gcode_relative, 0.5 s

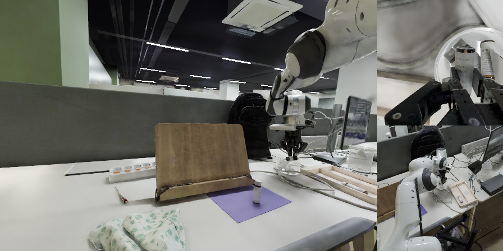R 552 -508 87, -10 0 -100, 99 -5 -10, 23. Camera 51 311 305, 92 -39 -10, -38 -92 5

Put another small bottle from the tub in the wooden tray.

G91 G1 X-21.6 Y-22.8 Z4.1 A-0.4 B-2.2 C19.9 S0.0
